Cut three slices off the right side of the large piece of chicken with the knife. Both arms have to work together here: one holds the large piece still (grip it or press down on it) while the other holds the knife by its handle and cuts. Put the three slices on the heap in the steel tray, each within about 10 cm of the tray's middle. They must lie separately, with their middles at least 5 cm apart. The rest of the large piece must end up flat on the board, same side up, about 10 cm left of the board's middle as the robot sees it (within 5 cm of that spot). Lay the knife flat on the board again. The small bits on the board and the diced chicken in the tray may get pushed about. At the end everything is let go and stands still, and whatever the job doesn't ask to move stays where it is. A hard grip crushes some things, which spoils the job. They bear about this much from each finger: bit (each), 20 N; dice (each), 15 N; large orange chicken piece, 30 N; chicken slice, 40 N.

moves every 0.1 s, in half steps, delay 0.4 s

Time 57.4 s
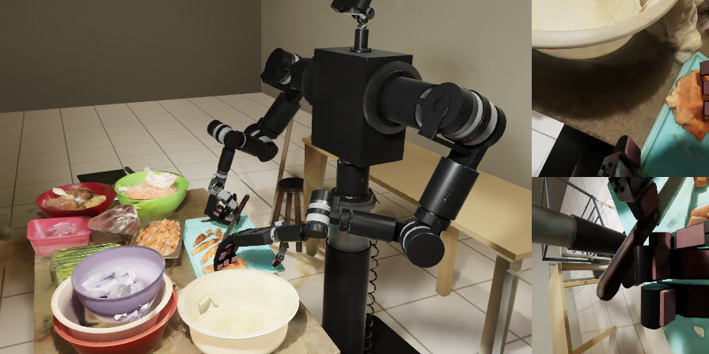C520 R473707709509562422518576563000e502660782 L499714622520561577586452515117e610664575 E500560

hold
R501492498 L500494500
R503484499 L500488500
R501474503503498508500 L500476500
R498468508505498513500 L499466502
R489474519511494528500 L501460494
R480482532516492541500 L504458487501498498500
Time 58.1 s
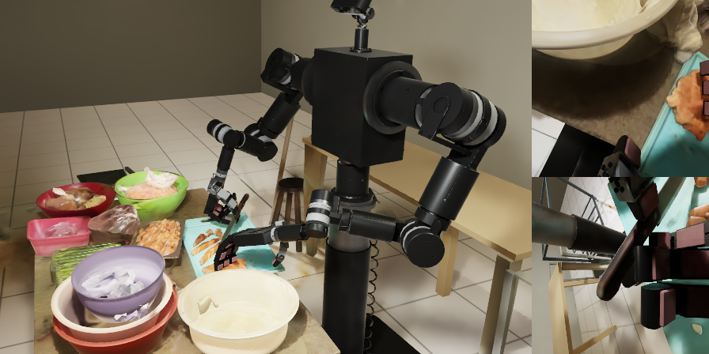C520 R473706709509562422518576563000e501660782 L499713622521561577586452515117e610664575 E500560

R474492543519488552500 L510466471
R471500550523486558500 L514472458504498497500
R473508551523486558500 L519478443505496494500
R474512552523488558500 L521482435505496494500
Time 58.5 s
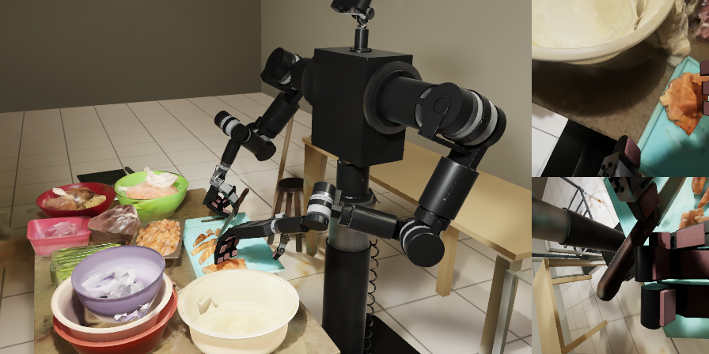C520 R472700712500568426505574568000e500660783 L500706621521561577586451515117e610664576 E500560

R474518554525488559500 L519484438504498495500
R474524552525486557500e563504549 L518486444504498495500
R476530553525486557500e576502549 L513490460
R480536555525486557500 L507494472501498498500
